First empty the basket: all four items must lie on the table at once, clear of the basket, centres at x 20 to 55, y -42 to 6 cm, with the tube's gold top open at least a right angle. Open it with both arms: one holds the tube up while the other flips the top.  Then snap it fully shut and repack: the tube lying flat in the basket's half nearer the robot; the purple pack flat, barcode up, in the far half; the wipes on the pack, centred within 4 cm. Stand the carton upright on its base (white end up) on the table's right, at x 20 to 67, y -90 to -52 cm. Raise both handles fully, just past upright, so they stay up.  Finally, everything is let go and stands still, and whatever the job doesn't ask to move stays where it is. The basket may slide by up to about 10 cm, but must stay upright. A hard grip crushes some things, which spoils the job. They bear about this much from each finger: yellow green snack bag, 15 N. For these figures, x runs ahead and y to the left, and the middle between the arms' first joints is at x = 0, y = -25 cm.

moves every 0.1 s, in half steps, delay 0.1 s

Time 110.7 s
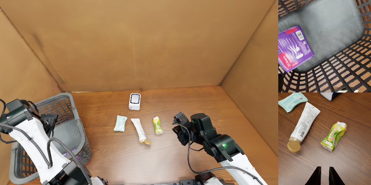C547 R545652324456572554578500563011 L391640311475595519490478597100

L502596452478448467500
L508606450474450463500
L510614452468452458500
L510616454466454454500
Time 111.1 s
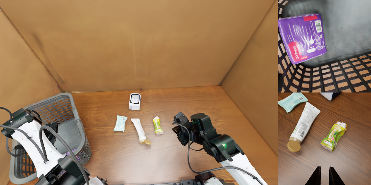C547 R545652324456572554578500563011 L392654304489599505464491593100

L506606466474466467500
L503596476481478479500
L503568486488488489500
L500550490492492494500
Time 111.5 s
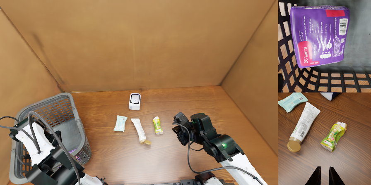C547 R545652324456572554578500563011 L393669300504600494450508586100

L500534490492494494500
L500526490492496494500
L498520490494496496500
L498520490494496496500
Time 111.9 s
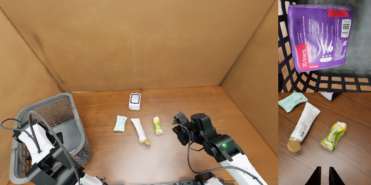C547 R545652324456572554578500563011 L394672299505600493449508585100

L498518492494496496500
L498516492494498496500
L498514494494498496500
L498512494494498498500
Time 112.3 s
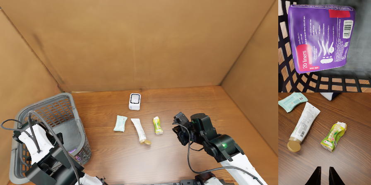C547 R545652324456572554578500563011 L394673299506600493448510585100

L498506496
L498502496
hold
hold
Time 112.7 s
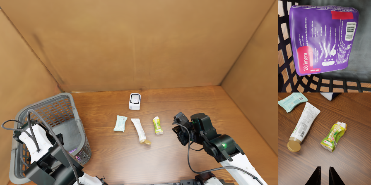C547 R545652324456572554578500563011 L394674298507599491447512584100

hold
hold
L500510498
L500518496500504502500
L502542490498506506500
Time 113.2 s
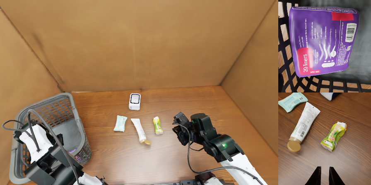C547 R545652324456572554578500563011 L393675298507599490447512584100

L503558486496510510500
L507562482494510508500
L505556484496512510500
L502552492498510508500
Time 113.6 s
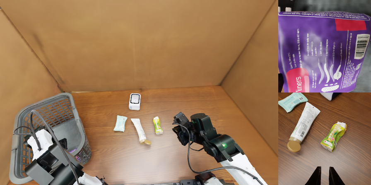C547 R545652324456572554578500563011 L394688296504599487448513584100

L502548494500508506500
L508544492498508502500
L508544492496508500500
L510536490496506496500
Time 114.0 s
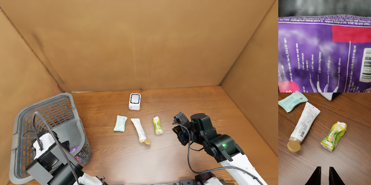C547 R545652324456572554578500563011 L392696296499599489448509585100

L512532491494506494500
L514528491494508494495
L514524491492508494495
L516522491492506494490
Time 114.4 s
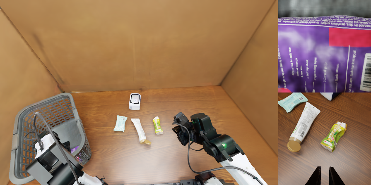C547 R545652324456572554578500563011 L392698297498600490449507585098

L517520489492506492490
L517520487492506492490
L519520487492506492490
L519520487492506492490
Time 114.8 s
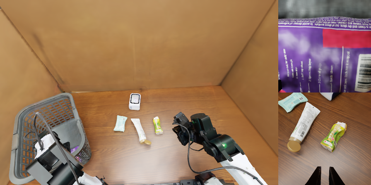C547 R545652324456572554578500563011 L391698297497600491449506586084

L519520487490504492490
L521520487492504492490
L519520489492504492490
L518520491492504490490
